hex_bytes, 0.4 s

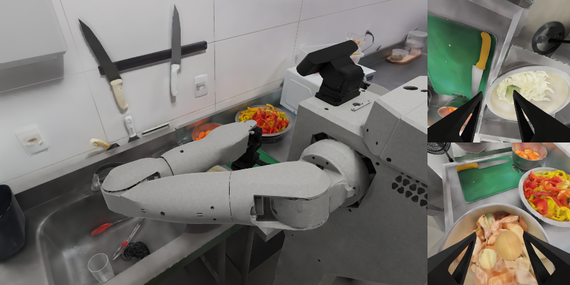R 547 732 1100, -68 71 -18, -28 -2 96, 88. L 106 731 730, -5 100 7, -60 2 -80, 56. Camera 1140, -1 62 79, 100 1 0

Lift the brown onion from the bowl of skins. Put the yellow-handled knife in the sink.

5668FC5DB7EC74182A0098BE572B017C5763B1A607
